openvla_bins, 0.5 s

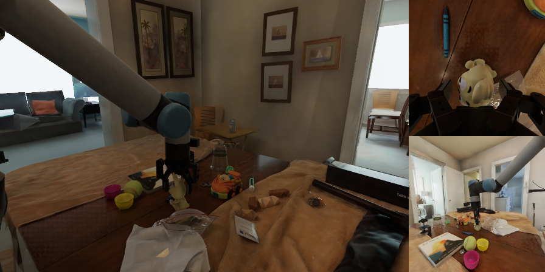R -86 170 699, -2 98 17, 96 7 -29, 68. Camera 419, -1 -97 -26

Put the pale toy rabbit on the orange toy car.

128 128 128 128 128 128 57
